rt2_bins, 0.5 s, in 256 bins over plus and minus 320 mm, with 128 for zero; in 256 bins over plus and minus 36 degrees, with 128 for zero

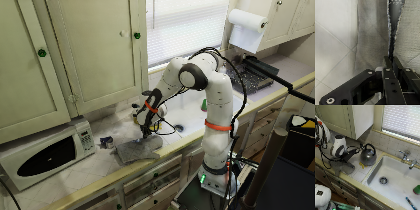R 467 38 83, 6 5 -100, -94 33 -3, 8. Camera -250 738 1105, 52 -60 -61, -76 -66 0

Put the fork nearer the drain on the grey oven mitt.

0 128 128 128 129 128 128 254
